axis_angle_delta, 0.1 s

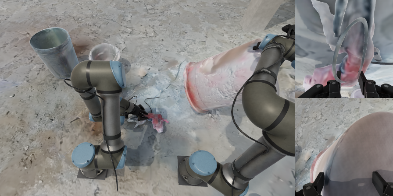R 607 -648 596, 60 27 -75, -2 -94 -34, 88. L 393 1 97, 7 -65 -75, 99 13 -1, 35. Camera -194 -18 1195, 57 2 -82, 6 -100 2

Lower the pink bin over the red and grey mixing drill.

right position: -0.1 -0.5 -0.6; rotation: 0.75 0.63 -0.20 1.4
left position: 0.0 0.0 0.0; gripper: 0.0
